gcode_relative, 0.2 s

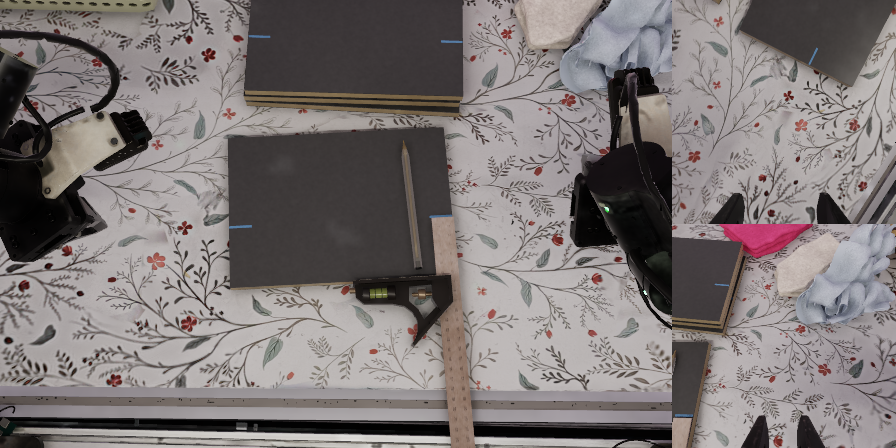R 280 -233 152, 74 8 -67, 10 -99 0, 20. L 235 240 153, 17 -30 -94, -87 -49 0, 42. Camera -7 -1 875, 30 1 -95, 1 -100 -1

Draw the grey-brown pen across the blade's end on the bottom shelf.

M2
